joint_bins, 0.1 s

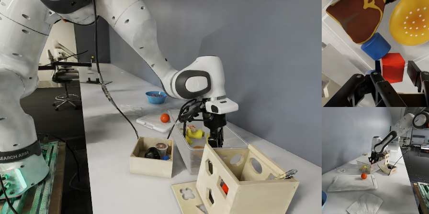R joints -15 27 -7 -108 -13 146 44, 623 -286 31, 11 -25 -96, 82 57 -5, 45. Camera 207 -627 374, 43 84 -33, 90 -44 5

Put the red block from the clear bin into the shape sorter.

128 128 128 128 128 128 128 124
